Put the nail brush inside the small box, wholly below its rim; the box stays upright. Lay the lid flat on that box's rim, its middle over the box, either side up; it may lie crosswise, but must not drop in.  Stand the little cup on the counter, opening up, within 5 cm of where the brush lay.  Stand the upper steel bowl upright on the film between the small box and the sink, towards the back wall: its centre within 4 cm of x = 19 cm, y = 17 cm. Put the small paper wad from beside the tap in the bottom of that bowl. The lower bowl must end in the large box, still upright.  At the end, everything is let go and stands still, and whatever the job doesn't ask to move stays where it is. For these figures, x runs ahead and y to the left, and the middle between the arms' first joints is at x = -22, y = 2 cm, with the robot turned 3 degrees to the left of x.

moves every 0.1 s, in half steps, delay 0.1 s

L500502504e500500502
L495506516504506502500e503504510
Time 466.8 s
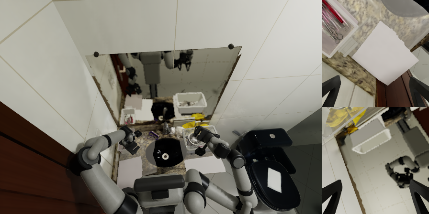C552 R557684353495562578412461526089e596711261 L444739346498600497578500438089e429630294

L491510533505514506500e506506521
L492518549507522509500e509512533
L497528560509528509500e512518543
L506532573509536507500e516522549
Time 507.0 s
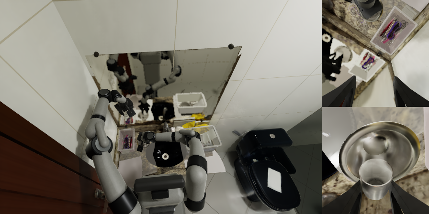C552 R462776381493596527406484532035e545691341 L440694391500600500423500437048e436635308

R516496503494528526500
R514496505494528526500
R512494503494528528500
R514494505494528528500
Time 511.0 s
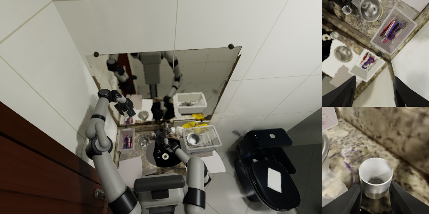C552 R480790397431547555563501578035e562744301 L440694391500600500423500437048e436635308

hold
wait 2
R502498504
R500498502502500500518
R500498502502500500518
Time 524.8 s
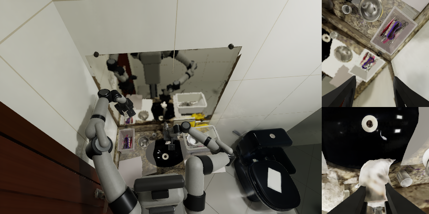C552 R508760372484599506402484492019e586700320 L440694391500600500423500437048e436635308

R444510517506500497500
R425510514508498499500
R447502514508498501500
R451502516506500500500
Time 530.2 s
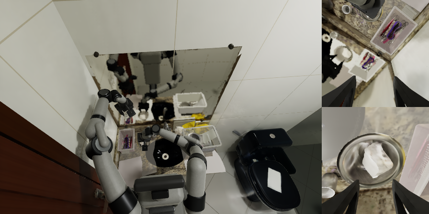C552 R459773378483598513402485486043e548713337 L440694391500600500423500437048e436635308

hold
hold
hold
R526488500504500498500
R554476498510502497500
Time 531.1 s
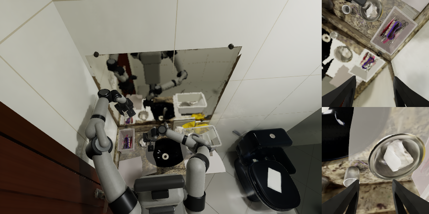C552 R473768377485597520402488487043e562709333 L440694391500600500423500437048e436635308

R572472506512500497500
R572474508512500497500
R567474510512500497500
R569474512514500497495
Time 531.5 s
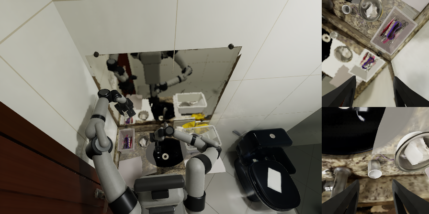C552 R488762376488596527401492487043e575701328 L440694391500600500423500437048e436635308

R573476516514502497495
R575476520516502495492
R574478522516500495492
R572480522514498497492
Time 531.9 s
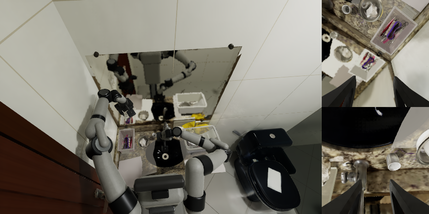C552 R500759377490594533401494488034e584695323 L440694391500600500423500437048e436635308

R574482524514500495492
R576484524516500495495
R574484522516498495500e529448464
R574484522514498495500e525448466
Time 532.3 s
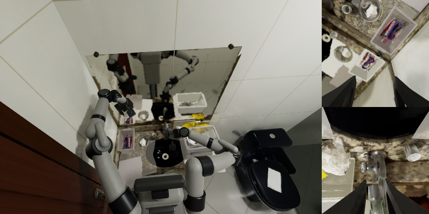C552 R514756381491591540401496488024e591687316 L440694391500600500423500437048e436635308

R561492541512498495500
R549498562512498495500
R539504563510498497500
R513510561506496499500
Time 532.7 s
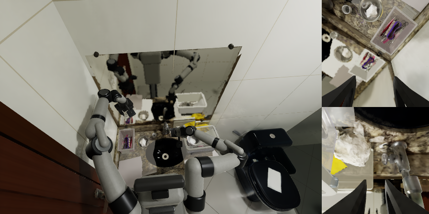C552 R527755389495589546401500489024e593683313 L440694391500600500423500437048e436635308

R495518566
R485518565
R483510541
R485506535
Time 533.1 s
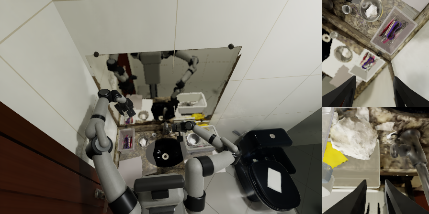C552 R528758401495588547401501489024e589688319 L440694391500600500423500437048e436635308

R491508535
R495508538
R492506529
R492504525
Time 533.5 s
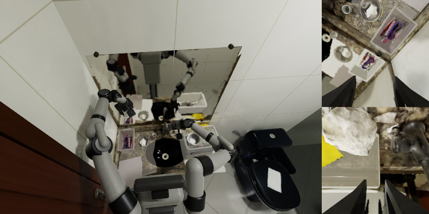C552 R527760406495588547401500488024e586691322 L440694391500600500423500437048e436635308

R492502521
R494502520
R495502518
R496500520
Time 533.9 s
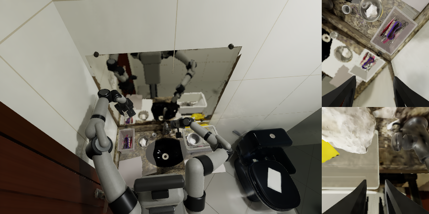C552 R526762410494588547401500488024e584693324 L440694391500600500423500437048e436635308

R496500520
R495498514
R495496508
R498496506
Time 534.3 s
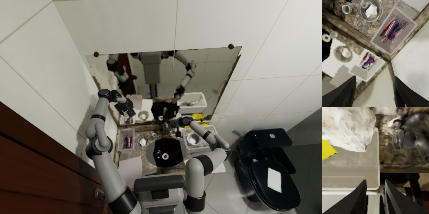C552 R526762412494588547401500488024e582694325 L440694391500600500423500437048e436635308

R498496506
R498496506
R498496506
R498498504
hold
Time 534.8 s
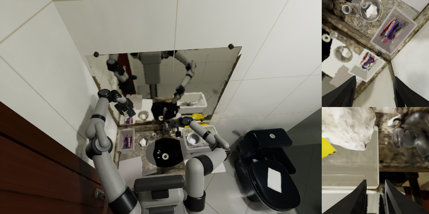C552 R526762412494588548401500487024e582694326 L440694391500600500423500437048e436635308

hold
hold
R500518504500502500500
R500534506
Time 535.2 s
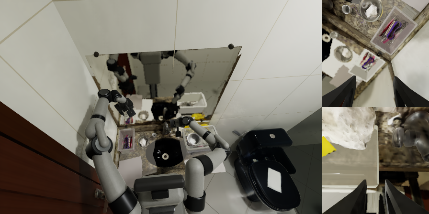C552 R526762413495587548401501487024e582695326 L440694391500600500423500437048e436635308

R498528502
R496526500
R496526504500502502500
R496524506
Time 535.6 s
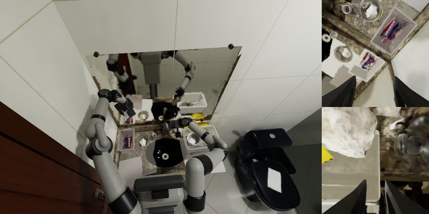C552 R526768414495588548401501487024e580698326 L440694391500600500423500437048e436635308

R496520502
R496514504
R498512504500502500500
R498514504
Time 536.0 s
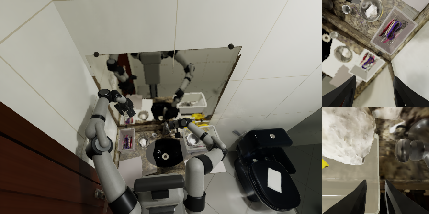C552 R526771414495588547401501488024e579700327 L440694391500600500423500437048e436635308

R500512504
R500512504
R498512504
R498508504
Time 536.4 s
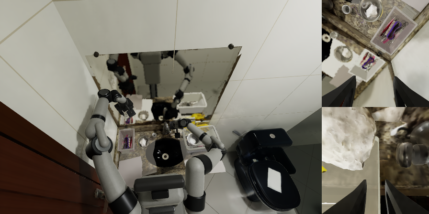C552 R526773414495588547401501488024e578701327 L440694391500600500423500437048e436635308

R498504502
hold
hold
R500500502502502500476
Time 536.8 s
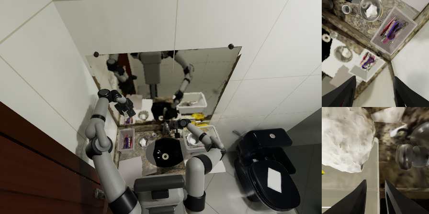C552 R525774415495588547401501488024e578701328 L440694391500600500423500437048e436635308

R500500502502502500476
R502502500500502500491
hold
hold
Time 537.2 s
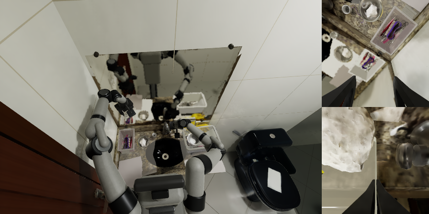C552 R525774415495588547401500489001e578701327 L440694391500600500423500437048e436635308

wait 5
R500486500504500500499
R498472502508500501499
R502460502512500501499
R506458500516500501499
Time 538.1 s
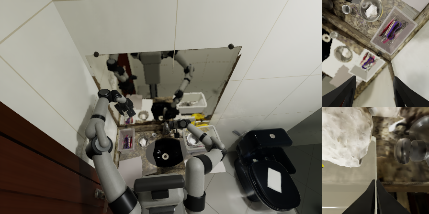C552 R525771415495586551401501489002e579701326 L440694391500600500423500437048e436635308

R508456501516500501499
R508456501514500501499
R508458501508500501499
R506456500
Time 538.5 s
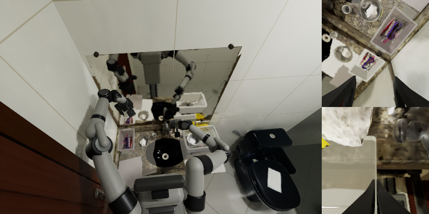C552 R525763415494581559401500489002e584697323 L440694391500600500423500437048e436635308

R504452502
R500448504
R499456510
R499466514
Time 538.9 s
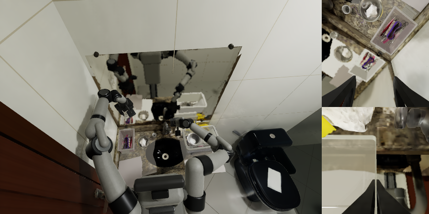C552 R526755415494580560401501489002e585693323 L440694391500600500423500437048e436635308

R499470516
R499472518
R495456514
R493440509
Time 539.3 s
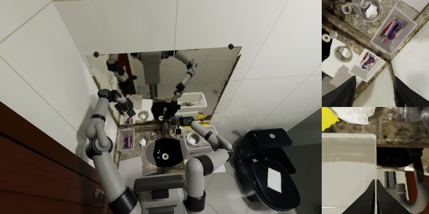C552 R527752417495580559401501490002e585691324 L440694391500600500423500437048e436635308

R496432506
R496436502
R500458502
R500480502
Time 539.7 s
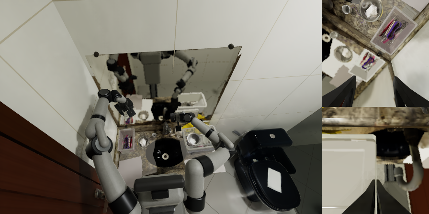C552 R526742418494580560401501490002e585687324 L440694391500600500423500437048e436635308

R500490500
R500490500
R500492500
R500492500
R498492500
R498494500
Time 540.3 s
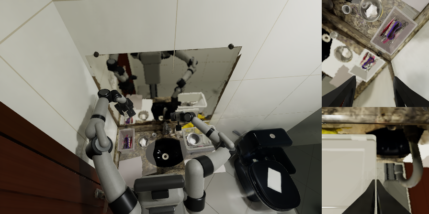C552 R526741418494580560401501490002e585686324 L440694391500600500423500437048e436635308

R498496500
hold
hold
R487458485494508505499
R474416470487514513499
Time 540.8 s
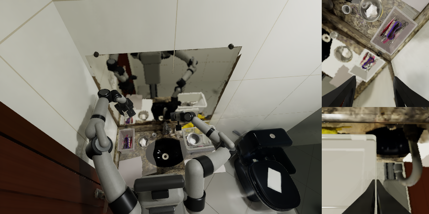C552 R526740417494581559400499491002e585685324 L440694391500600500423500437048e436635308

R466386469487518515499
R472390470487520515499
R465412465483522517499
R459424466480524518499
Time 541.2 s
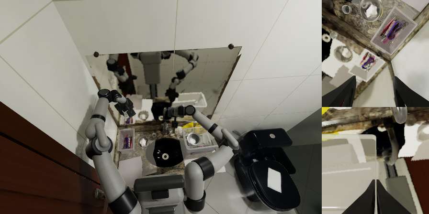C552 R519719410491586550401487504002e585675323 L440694391500600500423500437048e436635308

R450452470478524520499
R442476471478522520499
R436504473478520520499
R434522474478522520499
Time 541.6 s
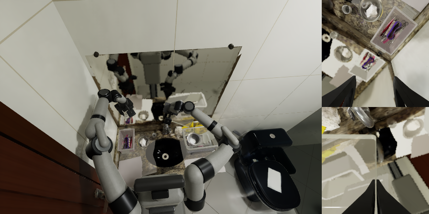C552 R508709404485591539407473527002e583671325 L440694391500600500423500437048e436635308

R432534476476522520499
R432540478474522520499
R433548482474522522499
R435550485474522522499
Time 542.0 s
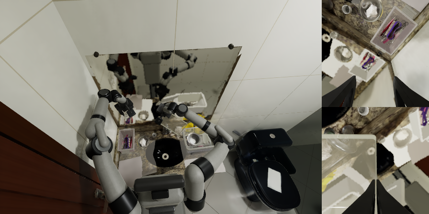C552 R497713401478593529417466544002e579675329 L440694391500600500423500437048e436635308

R437554487476522522499
R435556489476522522499e468536521
R457538490485512513499e479522514
R458536495487512513499
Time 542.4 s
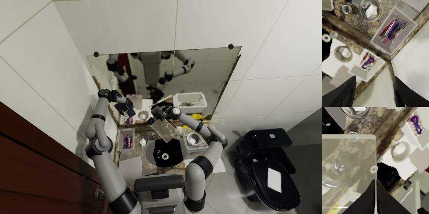C552 R486722399469593519430464561002e574682333 L440694391500600500423500437048e436635308

R450544498482520519499
R454538494485514517499
R455542490483514515499
R446548496480520518499
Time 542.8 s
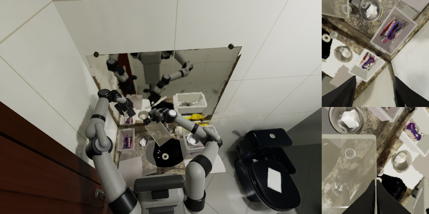C552 R478728399461591514441464572002e570688335 L440694391500600500423500437048e436635308

R456536492487512515499
R457540490485514515499
R448544496480520518499
R454536492485514515499
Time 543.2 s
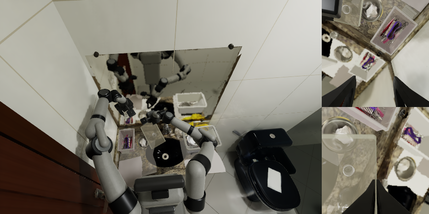C552 R470735399453588510454466582002e565695337 L440694391500600500423500437048e436635308

R455540488483514515499
R446544496480520518499
R456534492485514513499
R457538488485514513499
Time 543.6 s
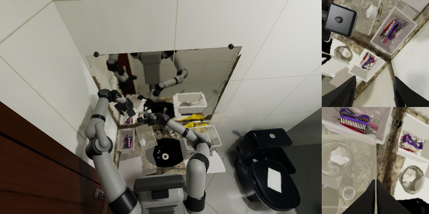C552 R462742398445583506467471590002e558703338 L440694391500600500423500437048e436635308

R448544494482520519499
R454536492485514515499
R455544486483514515499
R446544494480520518499
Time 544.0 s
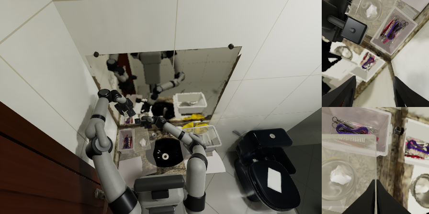C552 R454749398438578505480478595002e553711337 L440694391500600500423500437048e436635308

R457532490485514513499
R461536487485512511499
R458532495487516515499
R454532492485514515499
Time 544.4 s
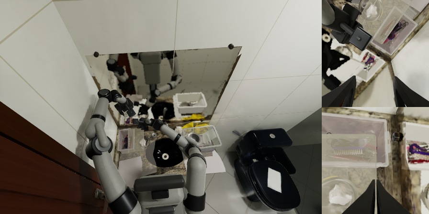C552 R446755398431572505492485599002e546718335 L440694391500600500423500437048e436635308

R471528490487508509499
R476518494491508507499
R476514496493510507499
R474516494491508507499
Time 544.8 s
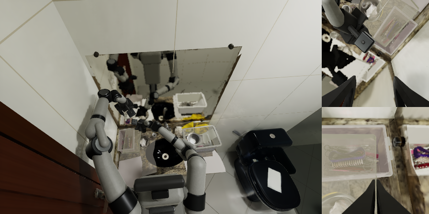C552 R441759397426568505500492600002e541722333 L440694391500600500423500437048e436635308

R481520492492506505499
R484516497494506505499
R480512494496506506499
R480512494494506505499
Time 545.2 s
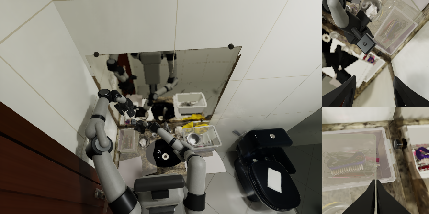C552 R438762397424565506505496600002e538725332 L440694391500600500423500437048e436635308

R481512492494504505499
R486510495496504504499
R490506495
R494502496
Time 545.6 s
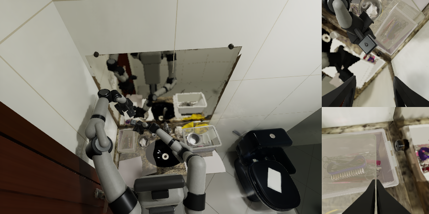C552 R437764397423564506507499600002e537726331 L440694391500600500423500437048e436635308

R494502496
R494504498
R496504498
R496502496
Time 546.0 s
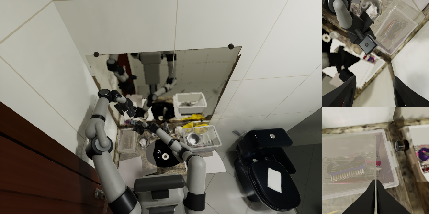C552 R436764397423563506507499600002e536726331 L440694391500600500423500437048e436635308

R496502498
hold
hold
hold
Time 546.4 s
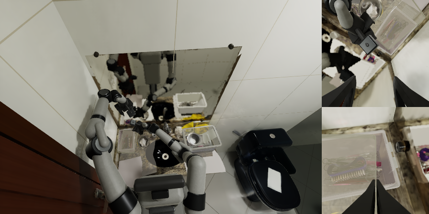C552 R436764396423563506507500600002e536726331 L440694391500600500423500437048e436635308

hold
R496512506
R491520511
R493518513
R493510513504502500499
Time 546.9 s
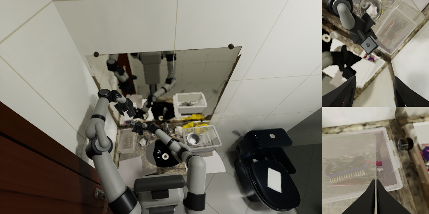C552 R434767397423563505507502600002e534726331 L440694391500600500423500437048e436635308

R495510512
R497514512
R501512512
R501512510
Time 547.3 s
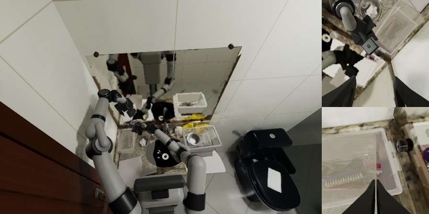C552 R433769398422562505508502600002e532726331 L440694391500600500423500437048e436635308

R501514508
R503512508
R505506506
R503500508
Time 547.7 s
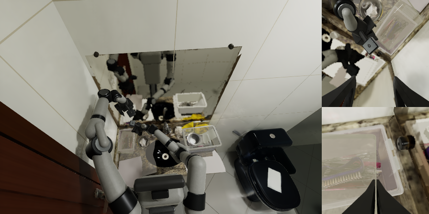C552 R433771398422562505508502600002e531726331 L440694391500600500423500437048e436635308

R503500508
R503500508
R505502508
R504502504
hold
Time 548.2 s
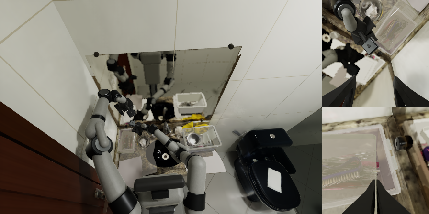C552 R433771399422563506508501600002e531726331 L440694391500600500423500437048e436635308

hold
hold
hold
R500500500500500500515
R500500500500502500515
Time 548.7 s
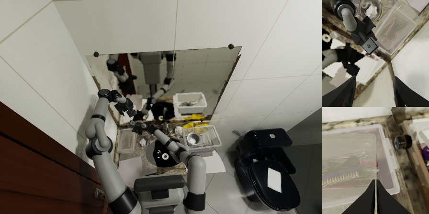C552 R433771399422563506508500600003e531726331 L440694391500600500423500437048e436635308

R500500500500500500511
hold
hold
hold
R502474498500500500540
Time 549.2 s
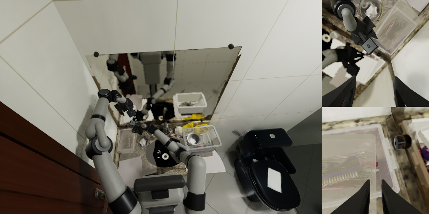C552 R433771399422563507509500600015e531726331 L440694391500600500423500437048e436635308

R502450498498500500540
R519416486498500500530
R539402471498498500511
R549400464
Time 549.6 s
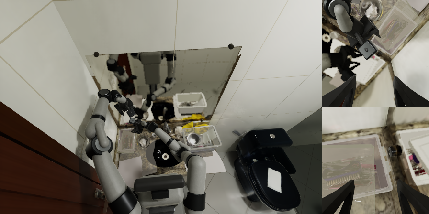C552 R435758399423563509510498599058e535725332 L440694391500600500423500437048e436635308

R553410464
R532450475
R513486489
R503510490494498501500
